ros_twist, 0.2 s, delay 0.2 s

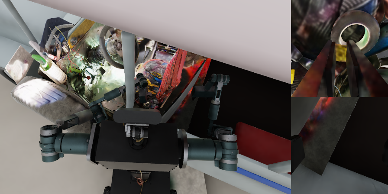R 433 -406 137, 3 2 -100, 4 -100 -2, 80. L 451 -16 62, -8 -14 -99, -100 3 7, 10. Camera -170 -35 1263, 47 2 -88, 5 -100 1

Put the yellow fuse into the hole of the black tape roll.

right_twist: {linear: {x: 0.000, y: 0.000, z: 0.000}, angular: {x: 0.00, y: 0.00, z: 0.00}}
right_gripper: {position: 0.080}
left_twist: {linear: {x: -0.002, y: 0.000, z: -0.002}, angular: {x: 0.00, y: 0.00, z: 0.00}}
left_gripper: {position: 0.003}
